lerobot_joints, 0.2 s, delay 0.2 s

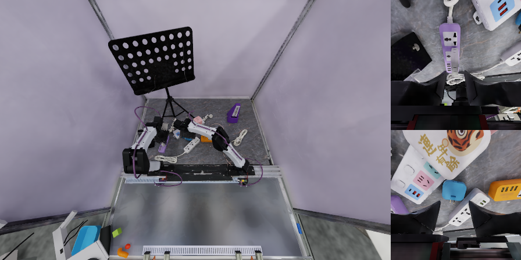R joints 58 139 124 -68 19 66, 272 100 46, 32 -7 -95, -15 -99 2, 79. L joints -3 76 51 -57 0 8, 208 299 91, 15 -2 -99, -18 -98 -1, 46. Camera -151 35 941, 48 0 -88, 0 -100 -1
{"right_j1.pos": 58.2, "right_j2.pos": 139.4, "right_j3.pos": 124.1, "right_j4.pos": -68.2, "right_j5.pos": 19.0, "right_j6.pos": 66.4, "right_grip.pos": 89, "left_j1.pos": -2.7, "left_j2.pos": 76.0, "left_j3.pos": 51.4, "left_j4.pos": -56.6, "left_j5.pos": 0.1, "left_j6.pos": 7.5, "left_grip.pos": 51}

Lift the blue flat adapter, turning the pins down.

{"right_j1.pos": 57.4, "right_j2.pos": 138.2, "right_j3.pos": 122.7, "right_j4.pos": -65.8, "right_j5.pos": 18.9, "right_j6.pos": 65.1, "right_grip.pos": 88, "left_j1.pos": -2.4, "left_j2.pos": 75.4, "left_j3.pos": 58.1, "left_j4.pos": -62.9, "left_j5.pos": 0.2, "left_j6.pos": 7.8, "left_grip.pos": 52}
